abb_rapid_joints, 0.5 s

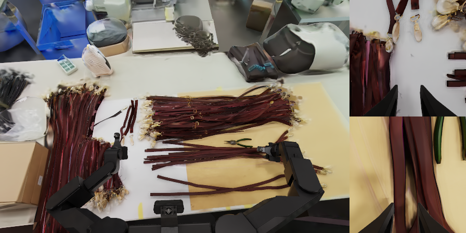R joints -66 64 91 -51 0 57 -21, 419 -550 45, 19 23 -96, 97 -18 15, 29. L joints 38 -49 -52 114 51 51 -75, 434 274 136, 43 0 -90, 0 -100 0, 27. Camera 20 -29 1245, 49 0 -87, -3 -100 -2
T_ROB_R: MoveAbsJ [-65.8,63.6,91.2,-50.5,-0.2,57.0,-20.8], vmax, fine, tool0;
T_ROB_R: g_MoveTo 29.3;
T_ROB_L: MoveAbsJ [37.8,-49.4,-52.3,113.9,50.6,50.9,-75.1], vmax, fine, tool0;
T_ROB_L: g_MoveTo 27.4;

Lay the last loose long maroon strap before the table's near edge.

T_ROB_R: MoveAbsJ [-63.8,62.3,91.5,-48.8,-0.6,56.0,-21.3], vmax, fine, tool0;
T_ROB_R: g_MoveTo 29.9;
T_ROB_L: g_MoveTo 28.4;
